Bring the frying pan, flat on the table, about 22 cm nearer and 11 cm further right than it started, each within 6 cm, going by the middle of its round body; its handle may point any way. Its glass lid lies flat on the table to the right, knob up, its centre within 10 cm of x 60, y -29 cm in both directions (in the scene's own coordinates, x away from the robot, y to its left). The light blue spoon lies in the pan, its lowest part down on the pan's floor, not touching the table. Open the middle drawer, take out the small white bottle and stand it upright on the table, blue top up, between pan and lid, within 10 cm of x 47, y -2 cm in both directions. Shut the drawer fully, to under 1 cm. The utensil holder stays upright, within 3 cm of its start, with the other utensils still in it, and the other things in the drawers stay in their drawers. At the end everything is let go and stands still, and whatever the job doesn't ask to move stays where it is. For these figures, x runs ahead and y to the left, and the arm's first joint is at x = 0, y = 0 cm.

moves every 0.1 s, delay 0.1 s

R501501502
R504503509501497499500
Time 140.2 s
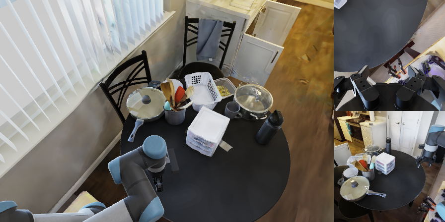C553 R486729331498600499522500402085

R508507519502494497500
R512511532503489495500
R514517547504485493500
R515523561506480492500
R512529574507477490500
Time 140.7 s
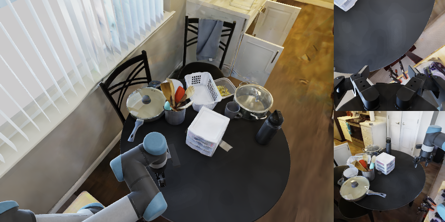C553 R489731338502600502529501404085

R508534586508473489500
R500538597509470488500
R490542605510468487500
R478545610511467487500
R465548611512466487500
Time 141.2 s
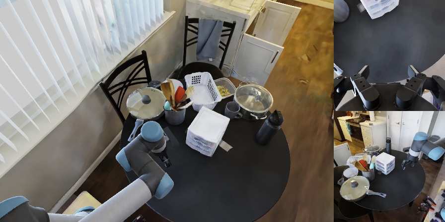C553 R491740364512598513555504417085

R452550610513465487500
R440550605514465487500
R449539578510474490500
R443539571510475491500
R437538565510475491500
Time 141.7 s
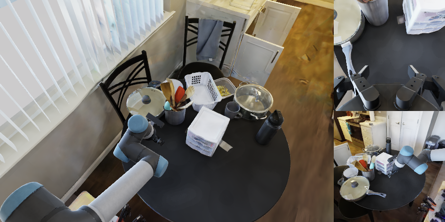C553 R479753395518593531580504440085

R430540562511475491500
R426540558511475492500
R426537550510476492500
R432533541509479494500
R442528530507483495500
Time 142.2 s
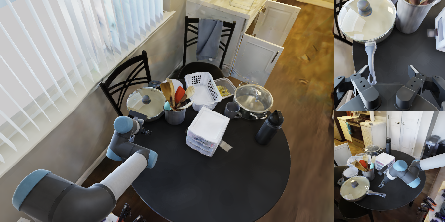C553 R459763414517587546593502463085

R456521520505488496500
R471515511503492498500
R482511505501495499500
R491508502
R495506500
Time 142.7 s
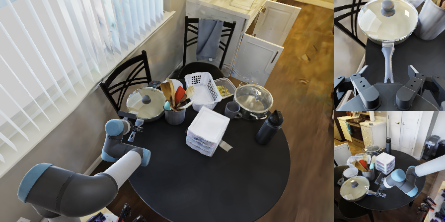C553 R447768421514584553597500475085

R497505499
R498504499
R498504499
R499503499
R499502499
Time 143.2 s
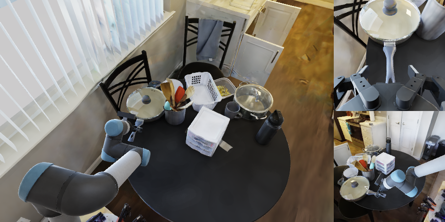C553 R446769421513584553597500476085

hold
hold
hold
hold
R502503504499500500488
R504508508497500501488
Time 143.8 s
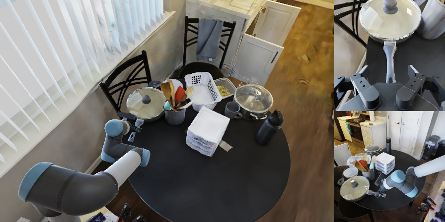C553 R446770420513584552597500476085

R505512511496500501488
R507514514495500501490
R506511512496500501500
R506512513496500501490
R506514513497500501490
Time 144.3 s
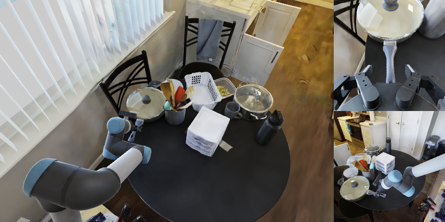C553 R447773423512586549597500476073

R507516514497500501490
R507516514497500501490
R507517513497500500487
R506518513498500500489
R506519513499500500489
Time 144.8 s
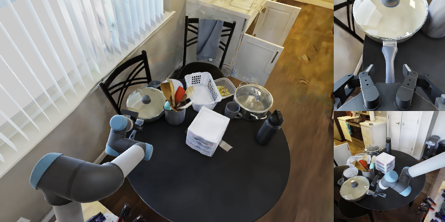C553 R448778427511588546597500476063

R505515510499500500489
R505515511
R505516511
R504514510
R504511508500501500460
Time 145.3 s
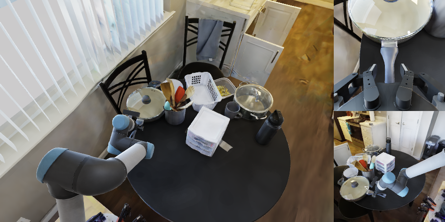C553 R449783430511589545597500476051

R503506506501501500460
R503503504501501500460
R502501503
R502500502500500500461
R502500502500500500473
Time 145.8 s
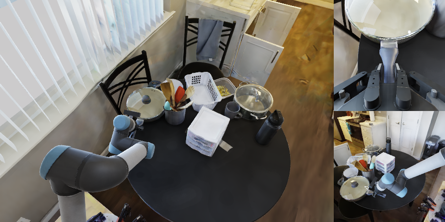C553 R450786431511588545597500476026

R502497501500500500473
R502495501500500500473
R499495495
R497494490
R495494484
R494494481
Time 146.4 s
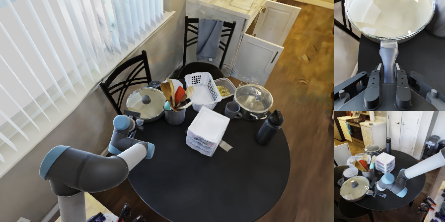C553 R449786430511589545597500476026

R494494482
R494494481
R494494480
R493494479
R493494478
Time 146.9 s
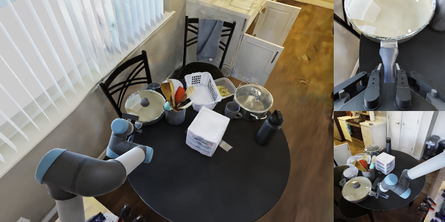C553 R447786424511589544597500476026

R493494477
R494494481
R495494481
R495494480
R495494479
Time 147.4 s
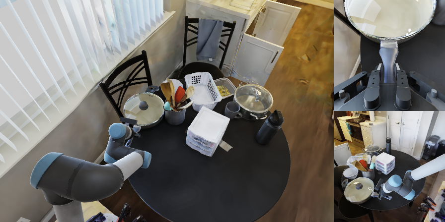C553 R446785418511589544597500476026

R496494478
R496494477
R497494481
R498494481
R498494480
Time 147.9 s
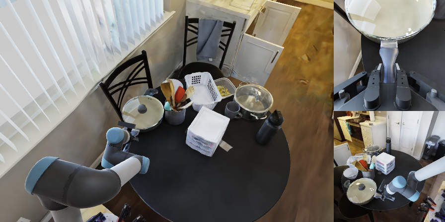C553 R444785411511589544597500476026

R498494479
R498495478
R498495477
R498495481
R499495481
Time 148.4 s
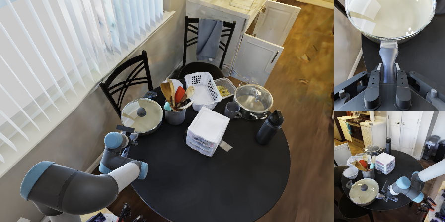C553 R443785405511589544597500476026

R499495480
R499495479
R499495477
R499495477
R499495481
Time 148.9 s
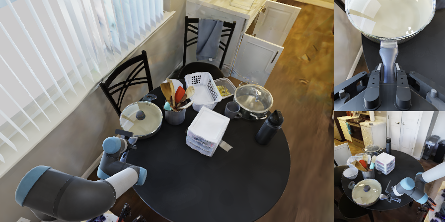C553 R442785398511589545597500476026

R499495480
R500495480
R500495478
R500495477
R499496477
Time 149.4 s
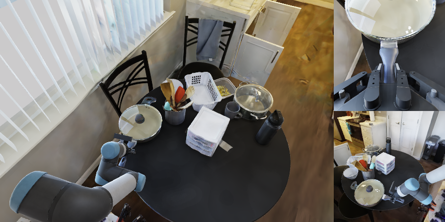C553 R441785391511589544597500476026

R500496481
R500496481
R500496480
R500496479
R500496477
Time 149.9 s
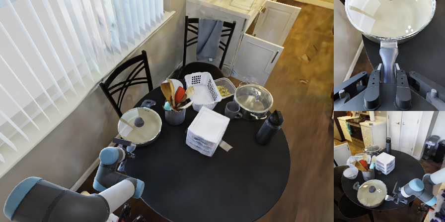C553 R441785385511589545597500476026

R500496477
R500496481
R500496481
R500496481
R500497481
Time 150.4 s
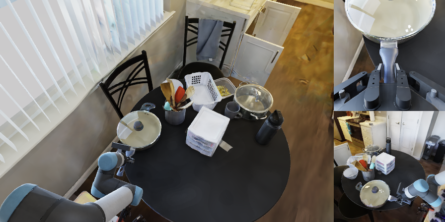C553 R440785379511589545597500476026

R501497482
R501497483
R501497487
R501498488
R501499490
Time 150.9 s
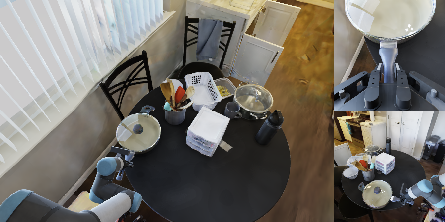C553 R440785373511589545597500476026

R501500490
R501500492
R501499494
R501499497
R501498498501500499530
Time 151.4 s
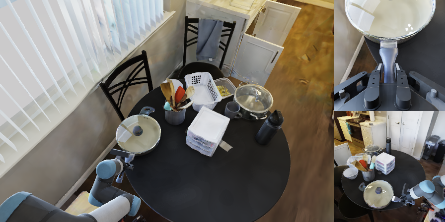C553 R440785371511589545597500476026

R501498499501500499530
R501498499500500500530
R501498499500500500530
R501487500500500500524
R501477500500500500510
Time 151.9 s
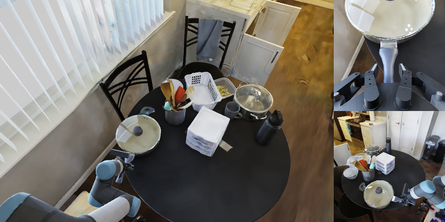C553 R440785370511588545597500476051

R501478500
R500482501
R500489501
R500494501
R500497501
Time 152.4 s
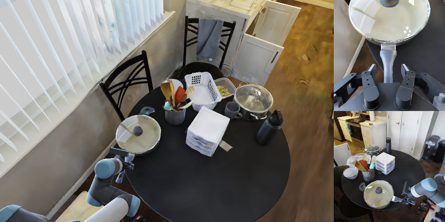C553 R440780370511588545597500476056

R500498502
R500499502
hold
hold
hold
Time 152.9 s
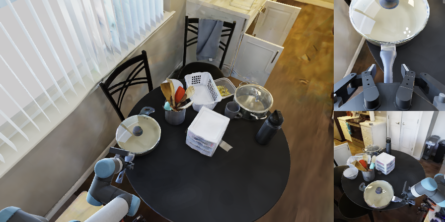C553 R441779370511588546597500476056

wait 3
R503491514497503501500
R507482529494505502500
R512470547490508504514
R516461561487510505514
R518454569485512506514
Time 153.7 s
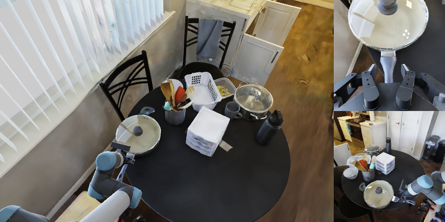C553 R442775378511591540596501472056

R519450574484513506514
R514461557487510505513
R514460558487510505510
R515460560486510505510
R516459563486511505510
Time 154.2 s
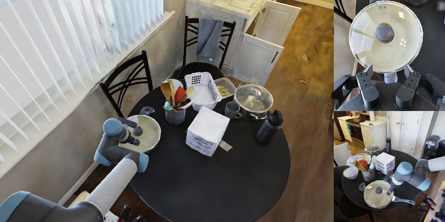C553 R447763396509596527592502461074

R516457564485511505500
R512467549489509504500
R508478532492506502500
R505488518496503501500
R503494508
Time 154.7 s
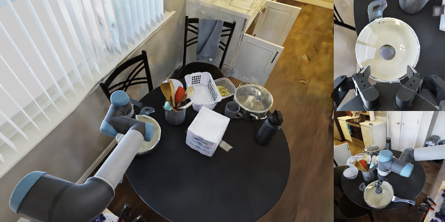C553 R451752413507599514588500453080

R502498503
hold
hold
hold
hold
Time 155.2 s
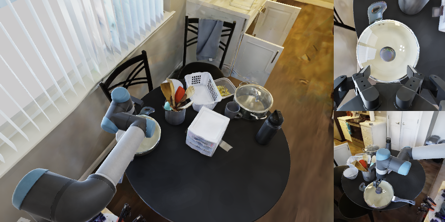C553 R451751414507599512588500452080

hold
R500506501
R501512503
R501517504
R501520505
R501522506
R501523506500501500500
R501524506
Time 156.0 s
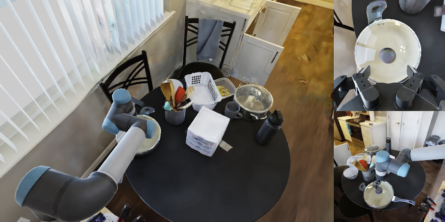C553 R452756416507599512588500452080

R501525506
R501520505
R501521504500500500490
R501521504500500500490
R501523504500500500490
